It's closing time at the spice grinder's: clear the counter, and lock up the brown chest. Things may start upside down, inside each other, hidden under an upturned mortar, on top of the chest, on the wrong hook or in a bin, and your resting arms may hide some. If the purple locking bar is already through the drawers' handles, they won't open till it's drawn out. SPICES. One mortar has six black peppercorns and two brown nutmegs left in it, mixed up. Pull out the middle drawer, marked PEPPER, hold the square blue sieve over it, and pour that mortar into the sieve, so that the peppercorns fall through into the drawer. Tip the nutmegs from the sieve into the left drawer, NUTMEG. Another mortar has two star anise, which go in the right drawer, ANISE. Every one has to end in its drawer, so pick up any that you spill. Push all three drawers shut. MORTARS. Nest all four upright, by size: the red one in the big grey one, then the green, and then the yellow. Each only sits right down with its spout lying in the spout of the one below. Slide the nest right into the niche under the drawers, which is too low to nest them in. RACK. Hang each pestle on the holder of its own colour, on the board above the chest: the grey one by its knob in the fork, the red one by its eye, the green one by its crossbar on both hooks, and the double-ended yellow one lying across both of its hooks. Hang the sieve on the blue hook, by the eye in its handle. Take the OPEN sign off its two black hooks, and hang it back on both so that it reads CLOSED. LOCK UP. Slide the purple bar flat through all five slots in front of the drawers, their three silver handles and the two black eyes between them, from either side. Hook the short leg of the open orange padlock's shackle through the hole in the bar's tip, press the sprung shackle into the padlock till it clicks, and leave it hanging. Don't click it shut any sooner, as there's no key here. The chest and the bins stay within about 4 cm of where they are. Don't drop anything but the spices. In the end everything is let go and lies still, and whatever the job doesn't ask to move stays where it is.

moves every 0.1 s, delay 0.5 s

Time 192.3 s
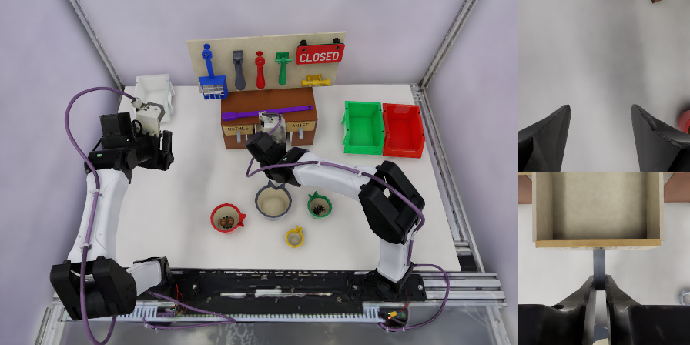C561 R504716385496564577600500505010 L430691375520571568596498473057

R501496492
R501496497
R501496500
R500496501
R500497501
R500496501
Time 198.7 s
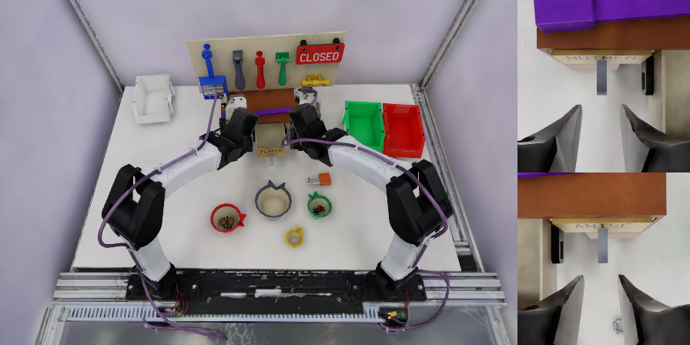C561 R527710399496564577600500505034 L480709398497564577600498505035

R494482511505498501500 L501495506502502498500
R495483510504498501500 L500496505
R496484509504498500500 L499498504
R497487507503498500482 L499499503500501499482
R499494503502498499482 L499499502500501499482
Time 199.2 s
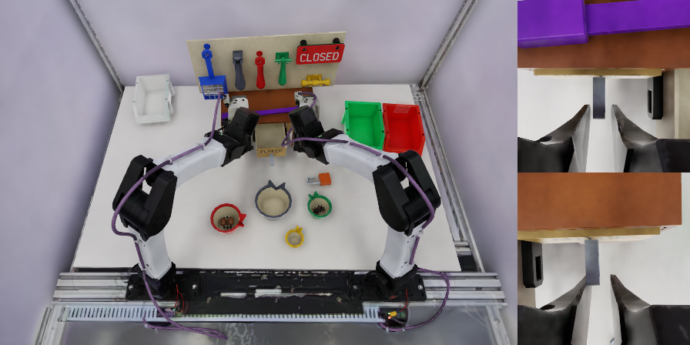C561 R529719403499567574600499502019 L481716403496565576600499506018

R500498501500499500490 L501499501500500499490
R499498500500499500491 L502499501500500499491
R499498500500499500491 L502499501500500499491
R499498500
R499498494 L502499495
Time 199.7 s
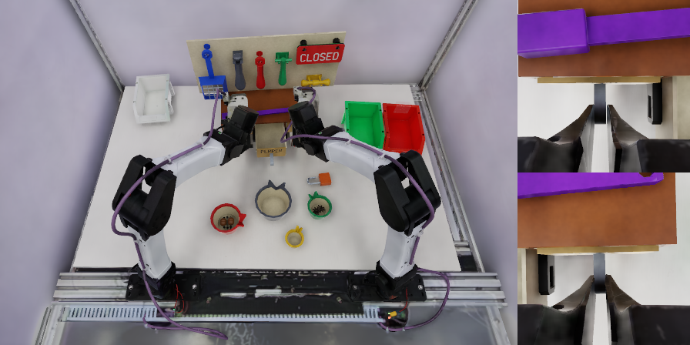C561 R528716406497564576600500503010 L480715404497565576600499505010

R500498489 L502499489
R500499476 L503500475
R503499464 L503500462
R504500454 L501501453
R504500454 L501500454
R504500461 L501500460
R503499472 L501500471
R503499475 L501500474
R503499476 L501500476
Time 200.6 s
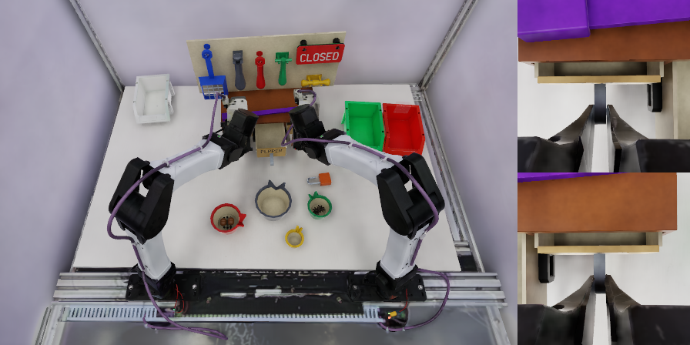C561 R528716402496564576600500505010 L481715400498565576600498504010

R503499474 L501500474
R503499475 L500500475
R503499477 L501500476
R503499478 L500500478
R503499478 L500500478
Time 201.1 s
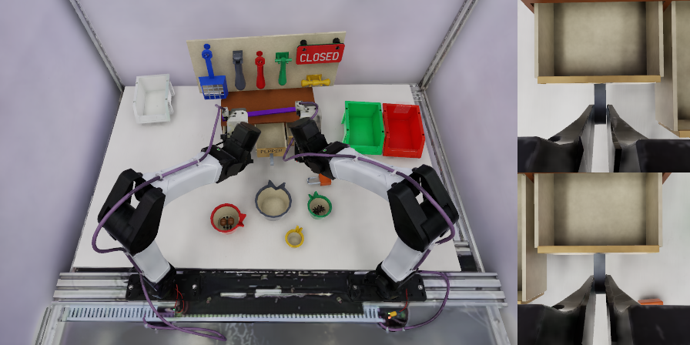C561 R528716392496564576600500505010 L481715391498565576600498504010

R503499479 L501500478
R503499482 L500500481
R503499485 L500500484
R502499487 L500500487
R503499487 L500499487
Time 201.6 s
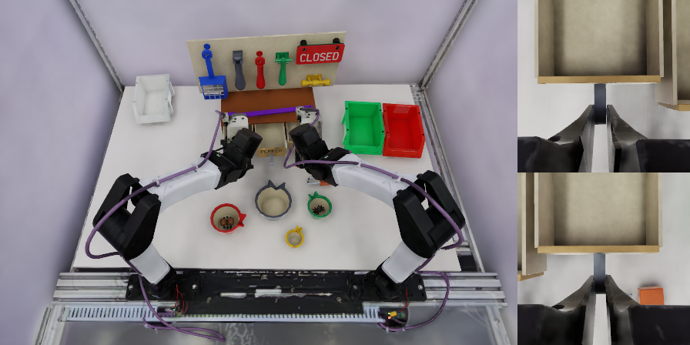C561 R529716388496564576600500505010 L481715387498565576600498504010

R503499489 L500499487
R502499494 L500500489
R502499498 L500499494
R502499501
R502499501
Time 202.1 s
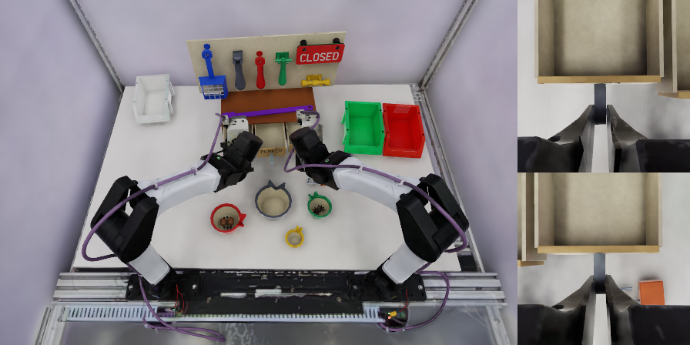C561 R529716385496564576600500505010 L481715385498565576600498504010

R502499501
hold
R502499501
R502499501
R501499501
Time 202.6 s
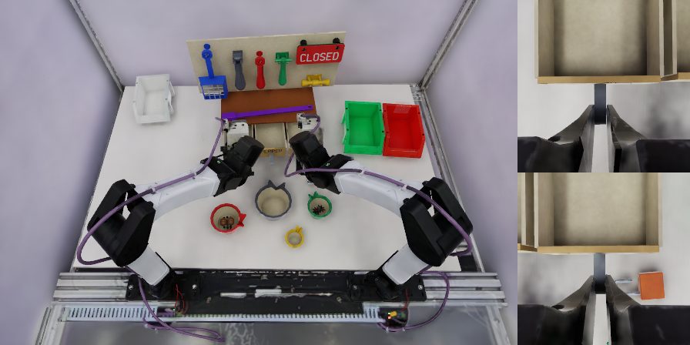C561 R529716383497565576600500505010 L481715381497565576600498505010

hold
R501499501
R501499500500501501521 L500500501500500499521
R500500500500500501521 L501500500500500498521
R500492496500500501519 L501492496500500499519
R499490491 L500487492
R499488487496499499500 L498483489498501503500
R498484485496499500500 L496479488498501504500
R496488490497500500500 L492473495501501504500
R496494495497500501500 L487470501503502505500
R496503497496500500500 L481470514505502507500
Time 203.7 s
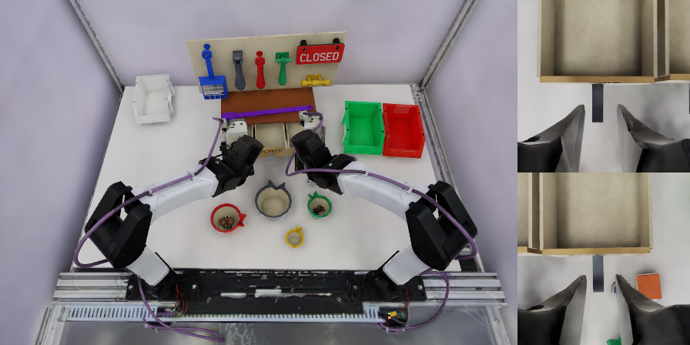C561 R529712383496562578600501504030 L482713381499564577600495506030

R496507499496500500500 L478470526507501508500
R495505500497500501500 L478474532507501508500
R494504501497500501500 L477477538508501508515
R494505501 L480476541509502507515
R494506501 L484475544509503506511
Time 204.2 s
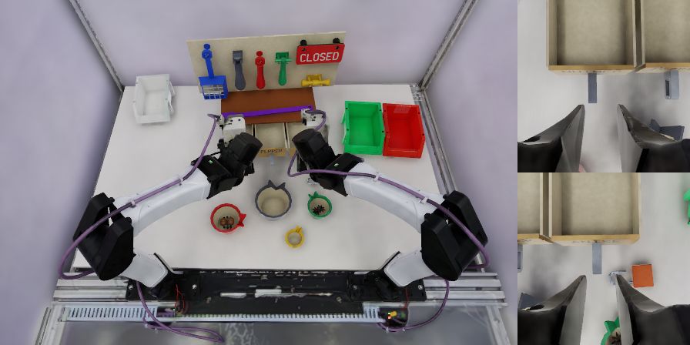C561 R530706379497562578600500504030 L483702378503561579599490503030

R496509499497499500500 L485476547510503505500
R498508498497498500500 L487479549509503505500
R498504498 L487485548508503506500
R498501499 L487486549509502506500
L486485550510502506500
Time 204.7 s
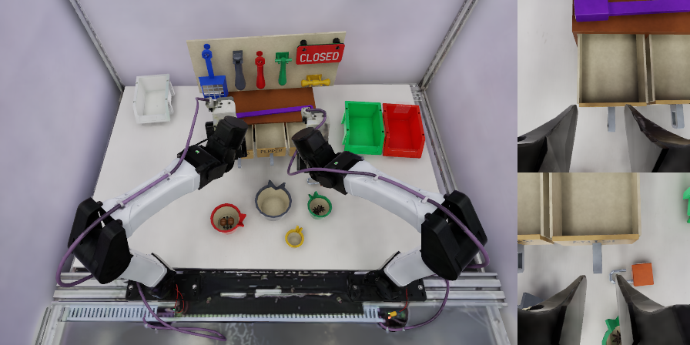C561 R530705379497563578600501503030 L476691387500553585600493504044

L489488541508502506500
L489488540509502505500
L488488539509502505500
L486489541510501505500
L485490541510501505500
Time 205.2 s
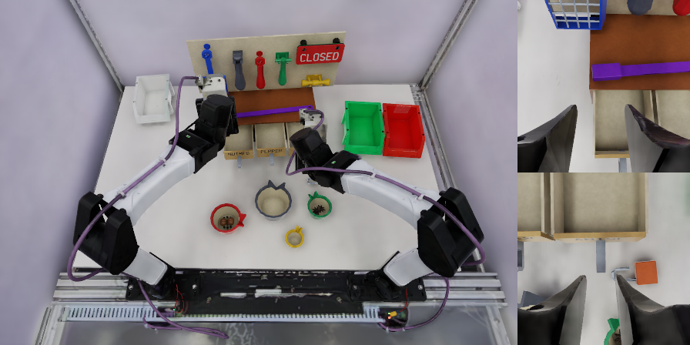C561 R529707379496565576600501504030 L471683402499542591600493504044

L490493533507501505500
L491493529507501505500
L492493527507501505500
L490495526506501505500
L490498524505501505500
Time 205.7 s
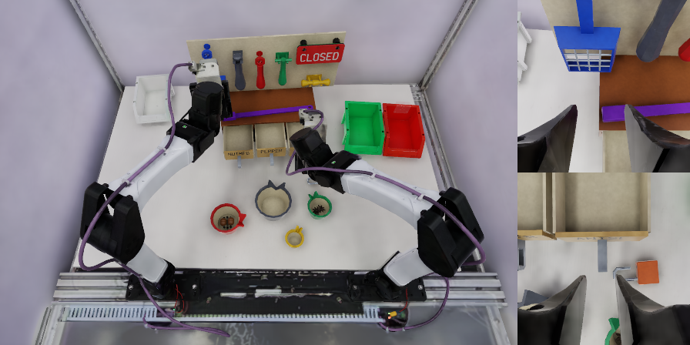C561 R529707379496565576600501505030 L466678413497532595600494505044

L492501523503501505500
L494502522502501504500
L495504522501501504500
L495505522500501504500
L494506521500501505500
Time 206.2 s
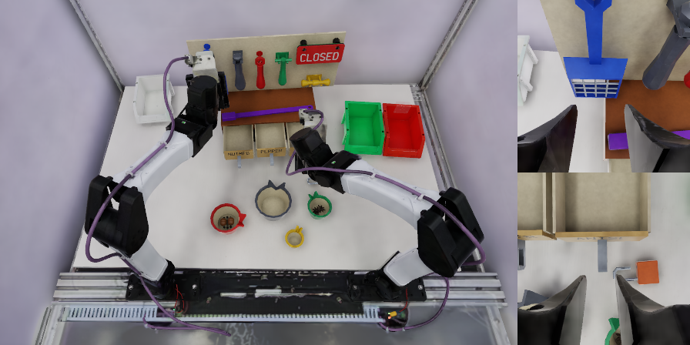C561 R529707379496565576600501505030 L464674420496524597600495505044

L494506518500501505500
L494507514500501505500
L494507513500501505500
L494507512500501504500
L494507512499501504500
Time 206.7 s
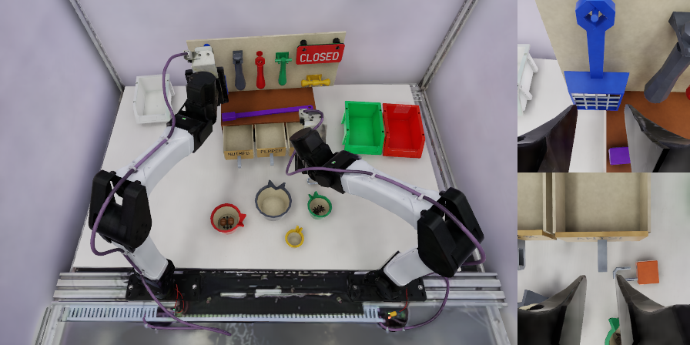C561 R529707379496565576600501505030 L464674424496522597600494505044

L494508512499501505500
L494507510499501504500
L497504506500501503500
L500499502
L501496501
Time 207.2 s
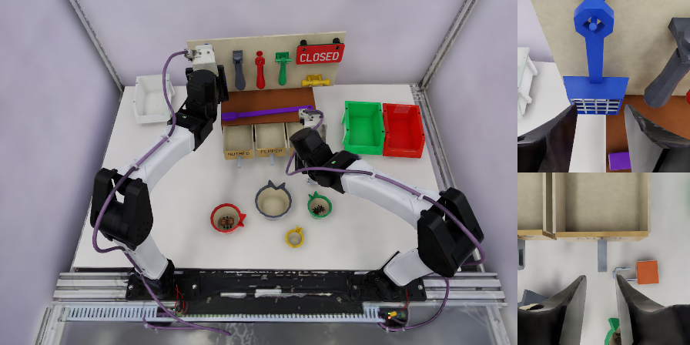C561 R529707379496565576600501505030 L464673425497521598600494505044

L501497500
hold
hold
hold
hold
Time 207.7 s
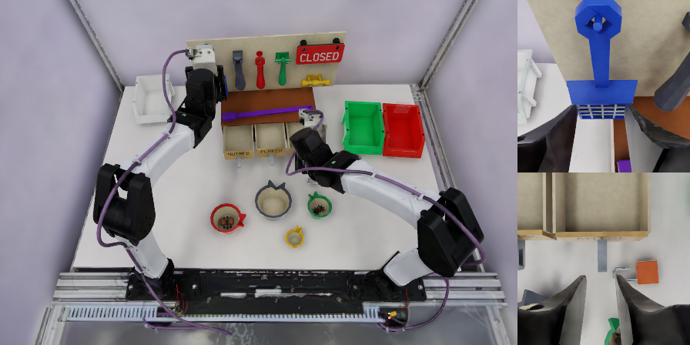C561 R529707379496565576600501505030 L462676428497522597600499504044

L500500507
L500500514
L499501515
L498506514
L497508511497500500500
L498506511
L498506507
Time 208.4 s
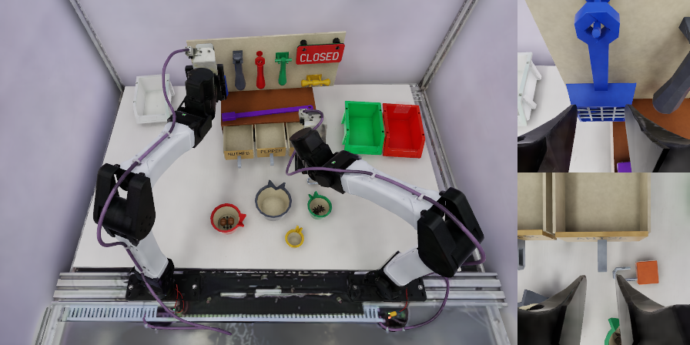C561 R529707379496565576600501505030 L462674429497521598600498503044

L498509506497500501500
L498511506496500501500
L498511508496500501500
L497512508496500501500
L497511505496500501500
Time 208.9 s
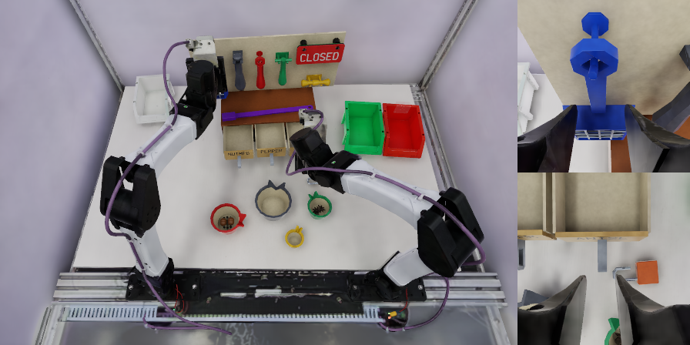C561 R529707379496565576600501505030 L463673434497520598600498504044

L497511502496500501500
L498510500496500501500
L498509499496500501500
L498509499497500501500
L498510499497500501500
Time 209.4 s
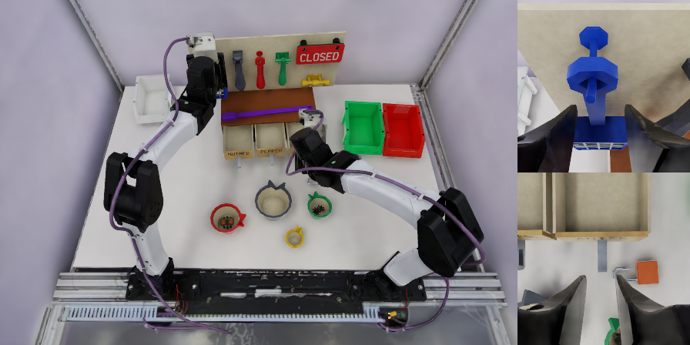C561 R529707379496565576600501505030 L463673437497519598600497504044

L498509499497500501500
L498509499497500501500
L498508499
L499505499
L500502499
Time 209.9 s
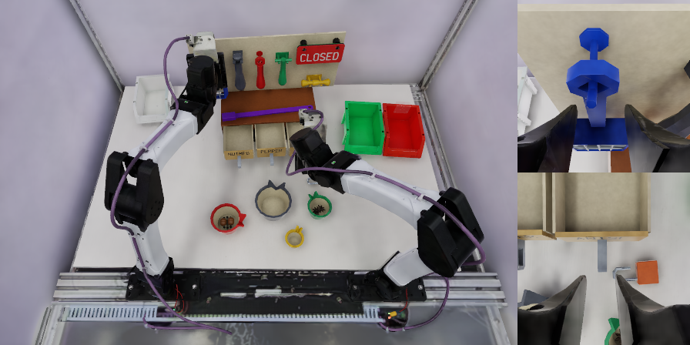C561 R529707379496565576600501505030 L462674438497520598600497503044

hold
hold
L500501500500500500460
L500501500500500500460
L500501500500500500469
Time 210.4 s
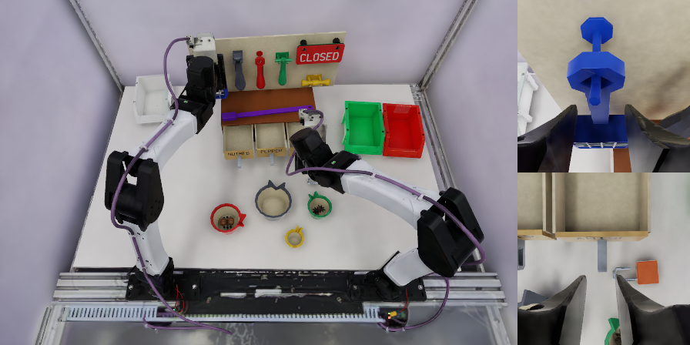C561 R529707379496565576600501505030 L462675438497522597600498504044

L500501500500499500486
L500501500500499500486
L500501500500499500486
L500499499
L501496498
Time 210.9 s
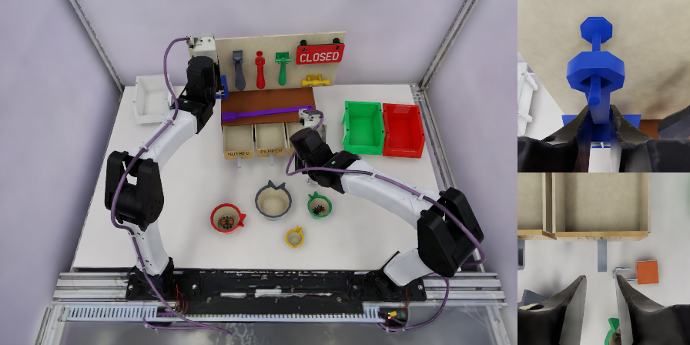C561 R529707379496565576600501505030 L462675438497522597600498503014

L501495494
L501494491
L501493488
L500491485
L499490483
L498488481
L499488480
L499489478
L499490476
L499492476
R497497498497502503493 L500487467503503501490
R493494495493504506493 L501481458507508502490
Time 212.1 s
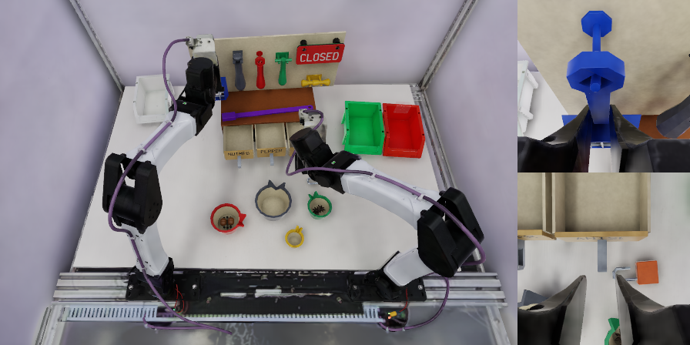C561 R529707379496565576600501505030 L462675436498523597600498503015

R490491494490506508495 L504473453511512502490
R485487493487507511500 L510459453516515500490
R483488492484507513500 L515457455519517500490
R484496489482506512500 L517463457518518500490
R484500486479506512500 L519469456517519501490
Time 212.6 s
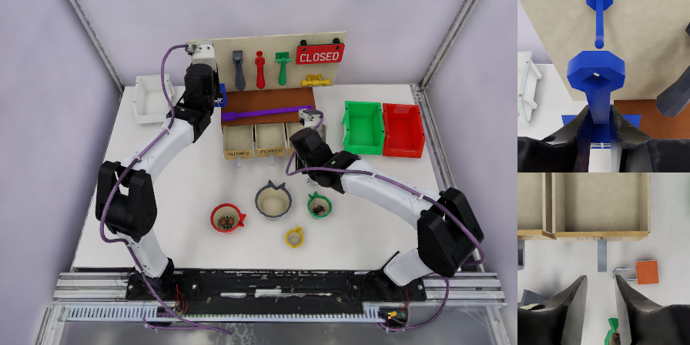C561 R529707378496565576600501504026 L461677428498526597600500502015

R484500486478507512500 L520471456517519501490
R485498487480507512500 L520473458516517501490
R484497487479507513500 L521475457516517501490
R484496485478507513500 L522477456516517501490
R485496487479507512500 L519481461515515500490
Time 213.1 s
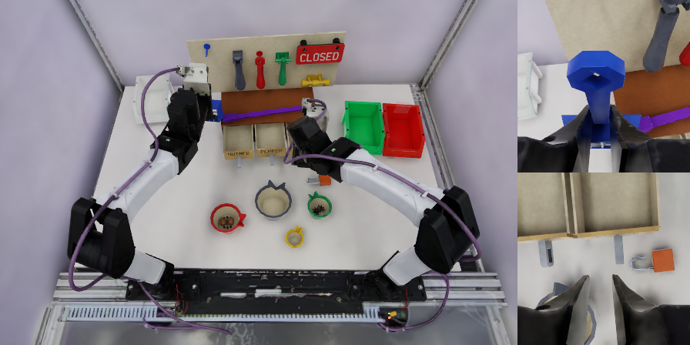C561 R524700377493571570599513497023 L461672410512516598599503488015

R483494486478507513500 L521483460515515500490
R482494484476508513500 L522484459515514500490
R484495486479507511500 L520486465513512500490
R483493486477507512500 L521487463514512499490
R482491483475508513500 L522488462514512499490
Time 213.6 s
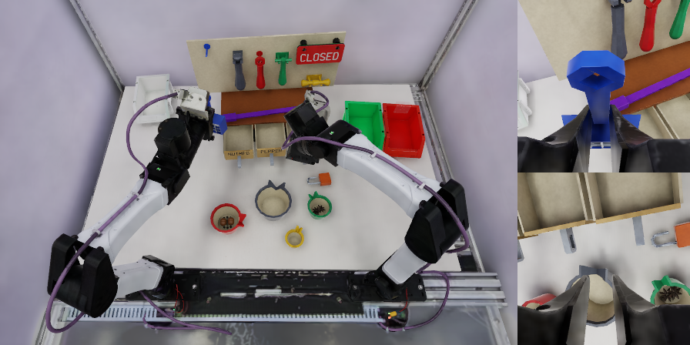C561 R519696376487581557596525486023 L466668394529504595595508470015

R485493486478506511500 L518491470512510499490
R483491485477507512500 L519490470512509498490
R483490482475507512500 L519489471513507497490
R485492485478506510500 L516492475511506497490
R484490485477507511500 L515492477511504497490
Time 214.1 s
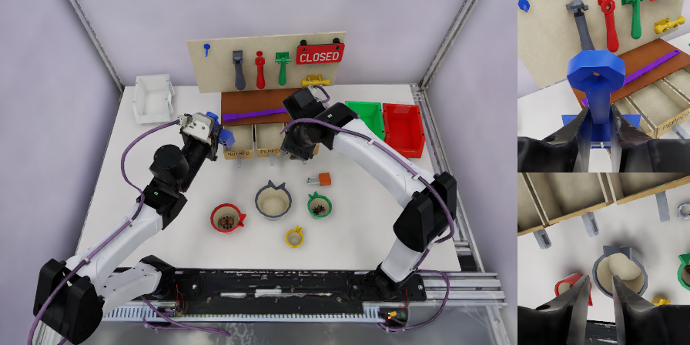C561 R514691374479588543590535473023 L472668381543494590590513458015

R485490482476507510500 L510488483511501496490
R486491485479506509500 L507489486510500496490
R486491485479506509500 L509490487509500496490
R488492484479505508500 L506490491508498496490
R490494487482504506500 L505491493506498496490
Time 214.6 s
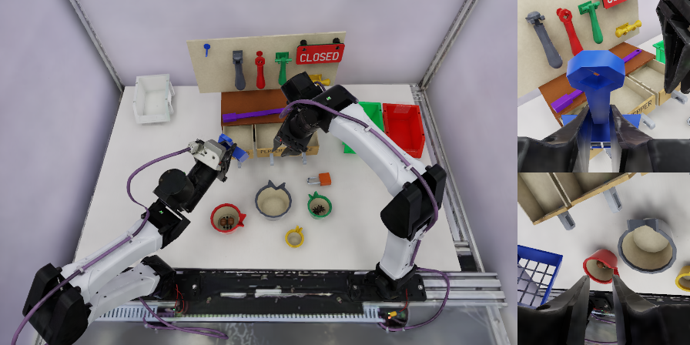C561 R508685373470591529582540460023 L481670370556488582583518447015

R490494488483504506500 L504492494506498496490
R492495487484504505500 L502491496505497496490
R491494488484504505500 L503492496505498496490
R493496490486503504500 L502493496504498497490
R493497490486503504500 L501493497504498497490
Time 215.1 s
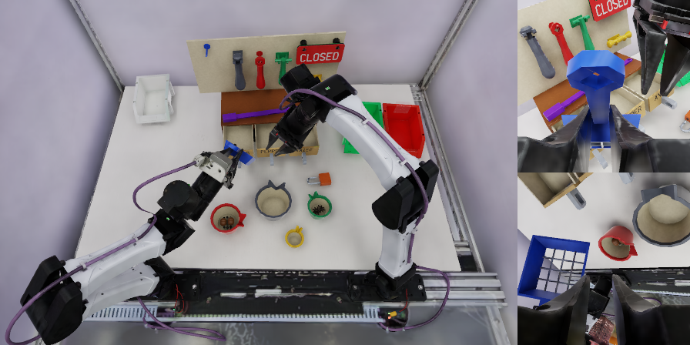C561 R504680371462591517576541449023 L486670365557481580582521446015

R494497490485503504500 L501493497504498497490
R493495490485504505500 L503494497504498497490
R494496491487503504500 L502495497503499497490
R495499491488502503500 L500494497503499497490
R496500491490501502500 L498494497503499497490
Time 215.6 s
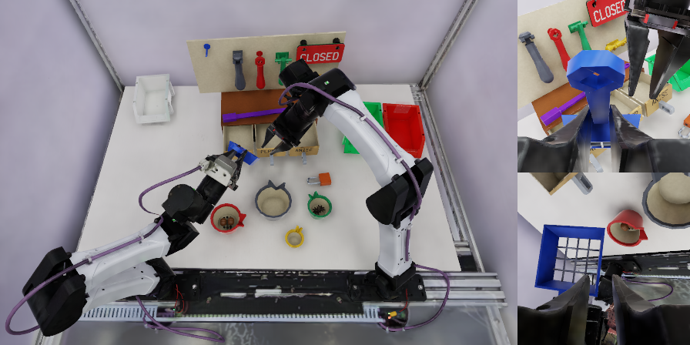C561 R502677370458590511572540443023 L488669364556478580583522448015

R496501493491501502500 L498494497503499498490
R497502493491501501500 L499496497502499498490
R497502493491501501500 L499497497
R498502494492501501500 L499497497
R499501496495501501500 L499498498
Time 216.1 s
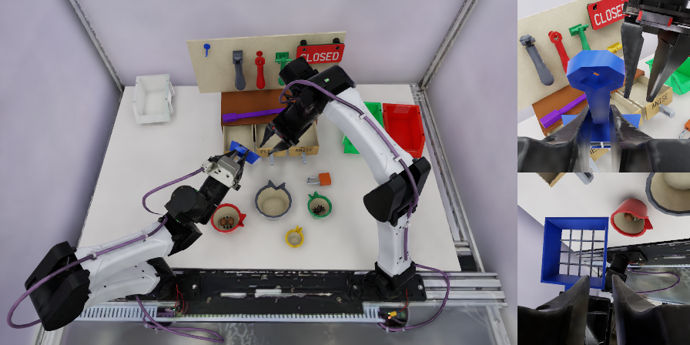C561 R501676369456590507570539439023 L489669364555476580583522449015

R500499497 L499498499
L500498499
hold
hold
hold
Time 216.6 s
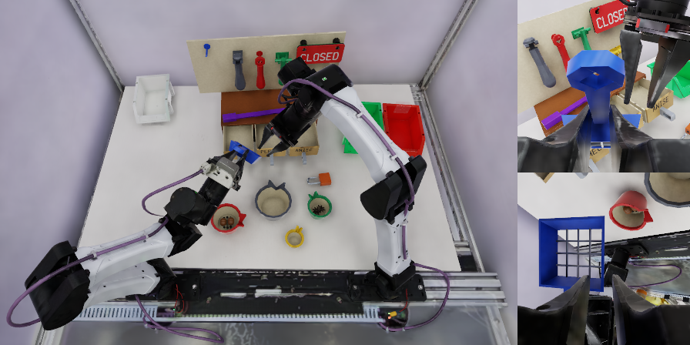C561 R500676368455589501569535437023 L488668364554474580584522450015

R497507501
R494513502500500500500
R493515502
R492513502
R492511503
R492511502
R493507501
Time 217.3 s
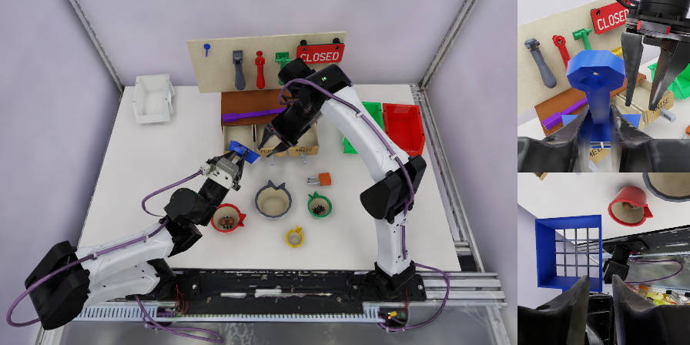C561 R500677368455589499568534435023 L488668364554473580584522451015

R492505500503499502500
R491504499503499502500
R491506497502499501500
R491505496503499501500
R491502496503498502500
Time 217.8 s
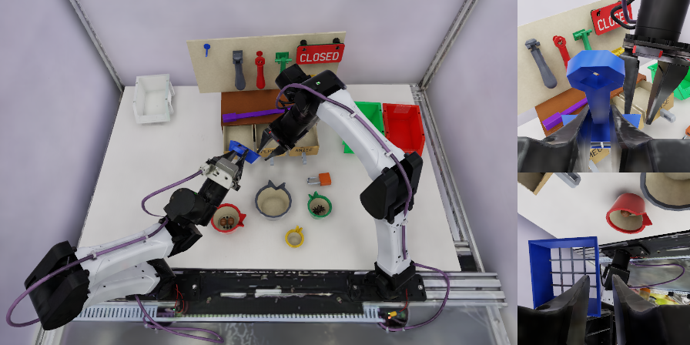C561 R499683369456590498567532433023 L488668364554473580584521451015

R493501496503498501500
R494497496503498502500
R495496496503498501500
R495496496503498501500
R495496495503498501500
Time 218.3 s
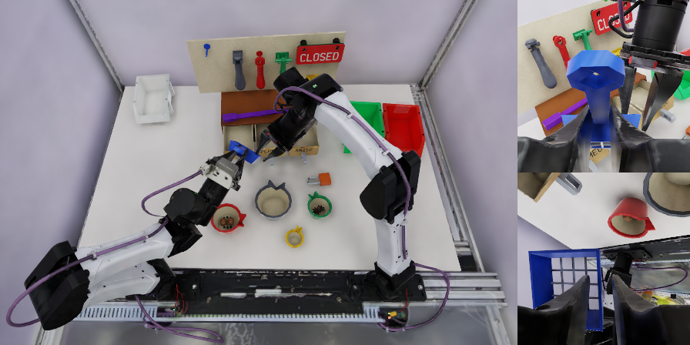C561 R497686370456590498567532433023 L488668364554473580584521451015

R496496496503499501500
R498497497
R501497499
R501497501
hold
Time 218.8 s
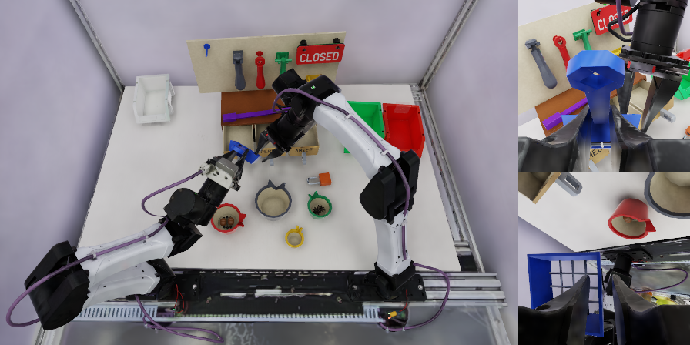C561 R497686370455589498567532433023 L488668364554473580584521451015

R501502501
R501502501
R501502501
hold
hold
